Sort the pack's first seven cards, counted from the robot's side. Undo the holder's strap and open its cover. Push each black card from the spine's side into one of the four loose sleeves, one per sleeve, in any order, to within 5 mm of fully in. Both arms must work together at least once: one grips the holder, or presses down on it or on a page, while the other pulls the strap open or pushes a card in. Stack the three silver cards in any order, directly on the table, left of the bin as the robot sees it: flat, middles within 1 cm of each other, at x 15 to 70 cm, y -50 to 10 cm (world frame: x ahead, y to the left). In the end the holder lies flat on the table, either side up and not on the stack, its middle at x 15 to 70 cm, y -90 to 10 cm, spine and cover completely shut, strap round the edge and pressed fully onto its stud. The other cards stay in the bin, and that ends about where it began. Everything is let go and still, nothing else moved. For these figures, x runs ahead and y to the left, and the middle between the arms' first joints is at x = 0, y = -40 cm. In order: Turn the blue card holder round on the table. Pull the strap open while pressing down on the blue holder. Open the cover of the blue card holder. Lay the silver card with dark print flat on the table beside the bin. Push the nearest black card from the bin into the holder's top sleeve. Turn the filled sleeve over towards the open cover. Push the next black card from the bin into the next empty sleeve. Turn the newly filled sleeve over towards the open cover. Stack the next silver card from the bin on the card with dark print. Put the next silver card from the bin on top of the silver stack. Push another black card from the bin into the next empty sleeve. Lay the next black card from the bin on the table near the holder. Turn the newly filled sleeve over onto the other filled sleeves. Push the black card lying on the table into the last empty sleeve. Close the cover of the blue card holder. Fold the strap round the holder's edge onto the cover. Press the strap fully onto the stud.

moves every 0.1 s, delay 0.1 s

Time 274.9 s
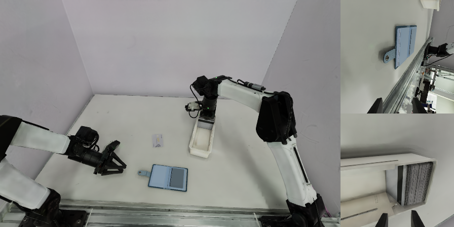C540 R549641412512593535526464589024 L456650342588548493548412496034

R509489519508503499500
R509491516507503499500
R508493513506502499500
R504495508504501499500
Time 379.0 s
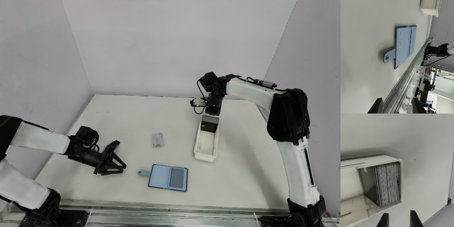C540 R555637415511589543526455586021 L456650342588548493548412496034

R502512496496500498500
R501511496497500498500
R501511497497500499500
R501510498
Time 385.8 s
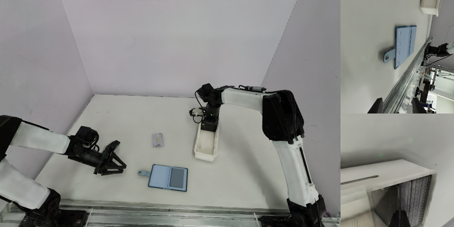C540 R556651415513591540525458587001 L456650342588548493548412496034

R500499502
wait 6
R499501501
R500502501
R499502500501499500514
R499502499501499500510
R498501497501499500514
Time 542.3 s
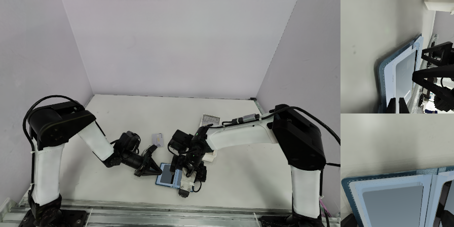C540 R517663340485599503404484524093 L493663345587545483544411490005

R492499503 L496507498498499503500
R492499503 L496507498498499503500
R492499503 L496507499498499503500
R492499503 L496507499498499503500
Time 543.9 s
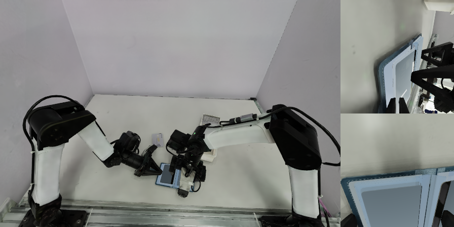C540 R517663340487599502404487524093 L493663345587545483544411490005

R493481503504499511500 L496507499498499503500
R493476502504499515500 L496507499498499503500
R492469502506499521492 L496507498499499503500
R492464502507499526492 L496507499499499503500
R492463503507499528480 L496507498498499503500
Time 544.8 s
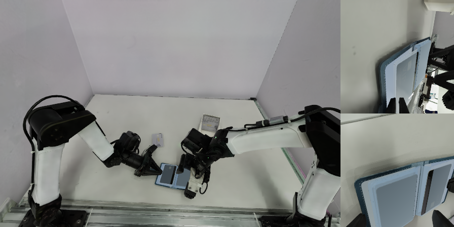C540 R518656338464593508410464523073 L493663345587545483544411490005

R485481509504499514500 L496507498498499503500
R487481509504499512500 L496507498498499503500
R494484506503499509500 L496507498498499503500
R501489504502500505500 L496507498498499503500
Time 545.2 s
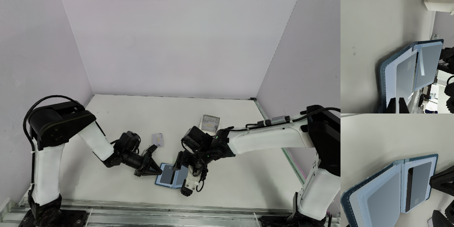C540 R513652340455588510414453521073 L493663345587545483544411490005

R506496501 L496507498498499503500
R508502499 L496507498498499503500
R507506498499500496500 L496507498498499503500
R506506498499500497500 L496507498498499503500
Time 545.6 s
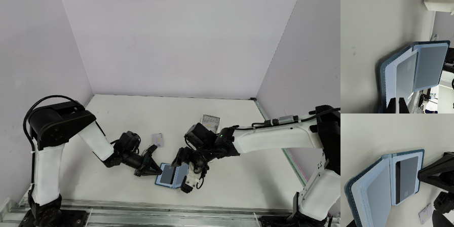C540 R513650341451587512416450520073 L493663345587545483544411490005

R505505498499500497500 L496507498498499503500
R505505498499500497500 L496507498498499503500
R504504499 L496507498498499503500
R503503499 L496507498498499503500
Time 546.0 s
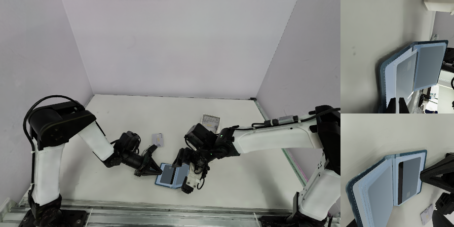C540 R514650340453587511415451520073 L493663345587545483544411490005

R502503500 L496507498498499503500
L496507498498499503500
L496507498498499503500
L496507498498499503500
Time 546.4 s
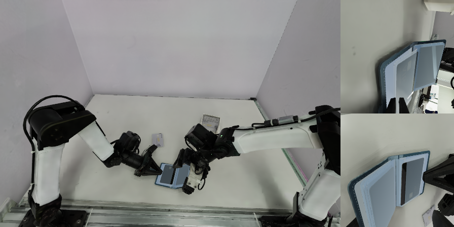C540 R514651340453588511415452521073 L493663345587545483544411490005

R498497501501500503482 L496507498498499503500
R496494502501500506482 L496507498498499503500
R487490503501500506481 L496507498498499503500
R478485505502500506492 L496507498498499503500
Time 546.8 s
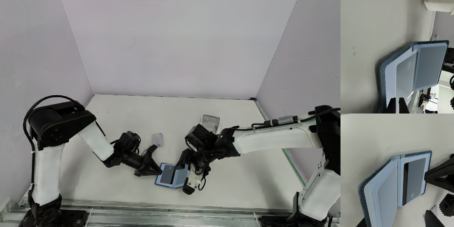C540 R515652340454588511415452521053 L493663345587545483544411490005

R466480507502500506495 L496507498498499503500
R456479509502500506500 L496507498498499503500
R454485508501500504500 L496507498498499503500
R457493504 L496507498498499503500
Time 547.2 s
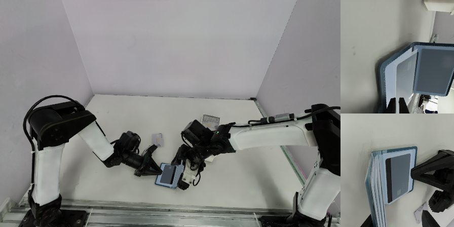C540 R506647344450586513417448520049 L493663345587545483544411490005

R464500502 L496507498498499503500
R468504502 L496507498498499503500
R475507501499501501495 L496507498498499503500
R479510500500501501495 L496507498498499503500
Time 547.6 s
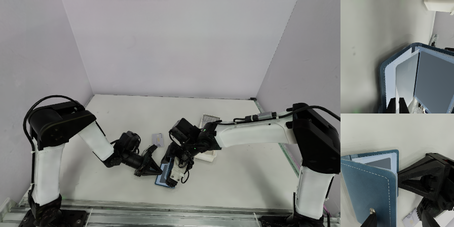C540 R499648345451586512416449520047 L493663345587545483544411490005

R489513497500501504476 L496507498498500503500
R494517496501501507479 L496507498498500503500
R501522494502500511462 L496504498499500503500
R506523492503500514475 L497501497499499504500
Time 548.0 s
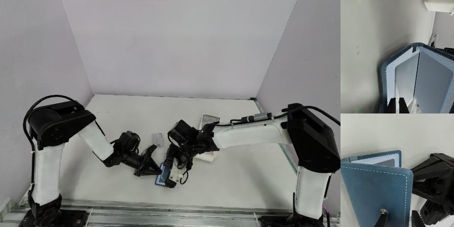C540 R500651345450585513417448520021 L493662345588545483544411491004

R503526493503500516480 L497499497499499504500
R500533494502499515481 L497497497499499504500
R497539495500499509481 L497497497499500503500
R495545495498499504481 L497496497
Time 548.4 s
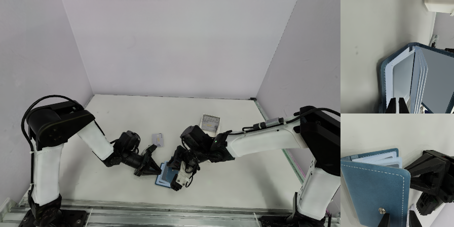C540 R502649345434573518429432517019 L493662345587547484546412491004

R495542495 L492496498
R498543494497500498490 L488497499
R505528491497500496500 L484495499
R504512493498500498500 L481492498
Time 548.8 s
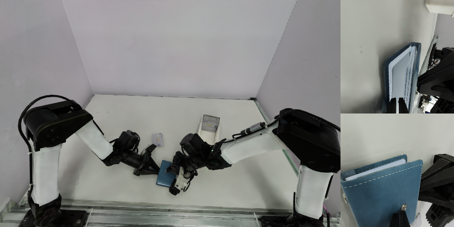C540 R500659345434573517429432517000 L492662346586548484547412490004

R504512493497500497500 L472485500498501501506
R503512493497500497500 L466479500498501500506
R501508495 L464475499499502500520
R501506495 L466476495498503499517
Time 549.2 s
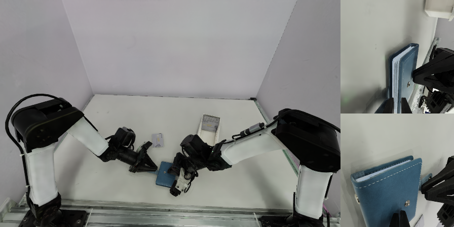C540 R501660345435574517428433517000 L484659349585551487550414492014

R501506495 L474477491499505497511
R501506495 L478479490498506496517
R501506495 L482481490499506495517
R501506496 L484482491499505494511
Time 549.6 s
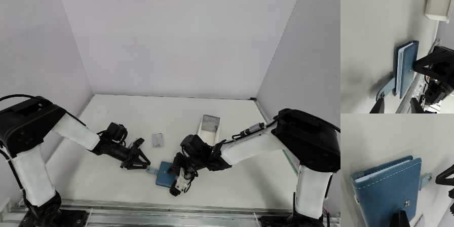C540 R501660345435574517428433518000 L477657350584553486553415494041

R501506496 L488480493500505493500
R501506496 L492480494501505493500
R501506496 L494483495501505493500
R501506496 L495485496501504493500
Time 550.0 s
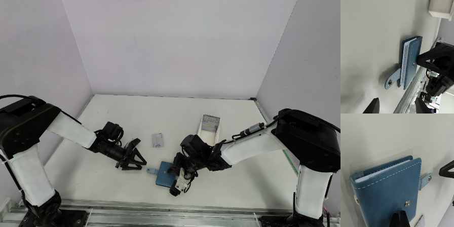C540 R501660345435574517428433518000 L474657349583554485553416494041

R501506496 L495486498502504492500
R501506496 L496486499502504492500
R501506496 L498486498502504492500
R501506496 L500486496501504492500
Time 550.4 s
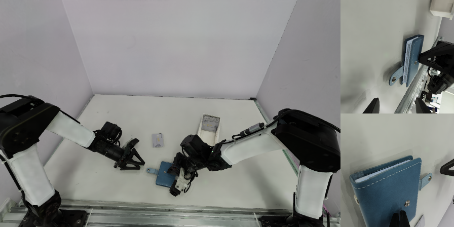C540 R501660345435574517428433518000 L472657349583554485553416493041

R501506496 L501486496501503492500
R501506496 L501486496500503493500
R501506496 L501486497500503493500
R501506496 L501487497500503493500
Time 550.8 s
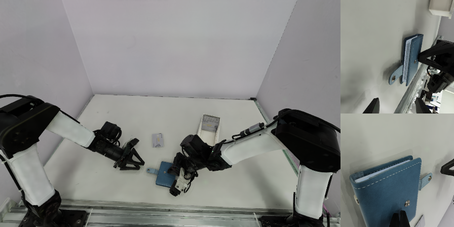C540 R501660345435574517428433518000 L472656349584552484552415493041

R501506496 L501488497500502494500
R501506496 L501491498501502496500
R501506496 L501494498
R501506496 L500498498
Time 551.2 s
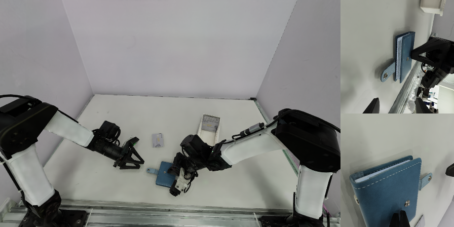C540 R501660345435574517428433518000 L472653349586548483547412491041

R501506496
R501506496 L499502499
R501506496 L499502499
R501506496 L499502500
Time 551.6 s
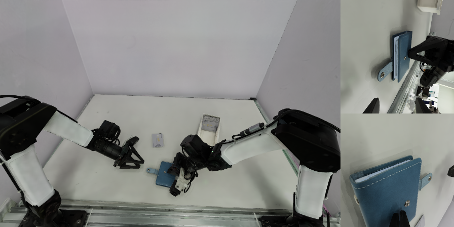C540 R501660345435574517428433518000 L472653349586547482546412491041

R501506496 L499502500
R501506496 L499502500
R501506496
R501506496
R501506496
R501506496
R501506496
R503502497 L503503501
R504499497 L506505502
R505496497 L507508502
R506494496 L508511502
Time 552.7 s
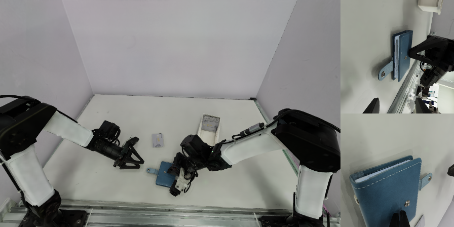C540 R501660345435574517428433518000 L472653349586547483546412490041

R508494495 L508514501
R510495494 L509515500
R511497493 L509513501
R511500493 L509511502
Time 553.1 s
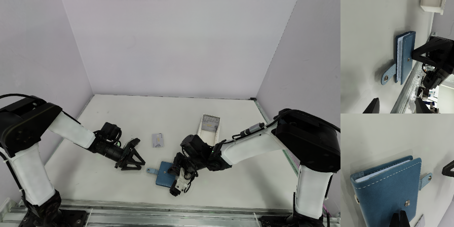C540 R502660344435574517428433518000 L474656348586547482546412491041

R509503494 L509510501
R508505495 L509510501
R508506494 L508509501
R508507495 L508508501
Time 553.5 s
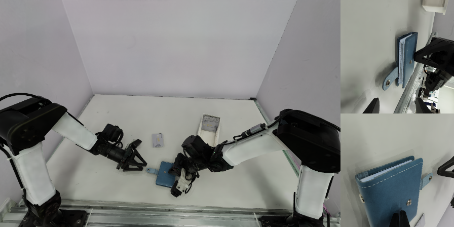C540 R502660344434573517429432518000 L475657348586547482546412491041

R508507494 L506506501
R508507495499499497500 L505506501
R508507495499499497500 L504506501
R508507495498499497500 L504506501
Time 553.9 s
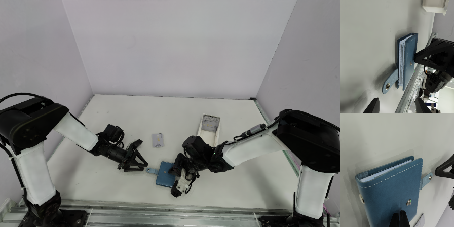C540 R502660344434573517430431518000 L476657348587547483546412490041

R508507494498499497500 L504506501
R508507495498499497500 L503505500
R507506495498499497500 L502502501
R508506495498499496500
